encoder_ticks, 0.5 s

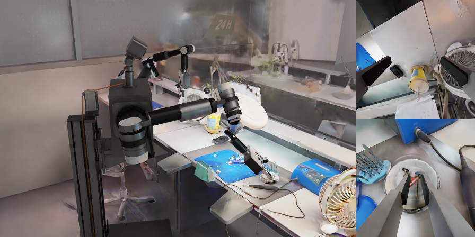R joints 7 100 -35 -69 62 68 112, 720 -133 28, 68 -21 -70, -30 -95 0, 16. L joints -34 19 10 -112 71 -107 -43, 403 496 259, 1 0 -100, 0 100 0, 82. Torso joints 492. Base. Camera 56 -1516 861, 14 93 -34, 99 -15 0
2127,3188,1645,1265,2748,2818,3322,16,1656,2265,2157,774,2856,833,1561,82,492,0,0,2048

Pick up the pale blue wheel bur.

2165,3178,1660,1245,2774,2826,3303,16,1656,2265,2157,774,2856,833,1561,81,492,0,0,2048
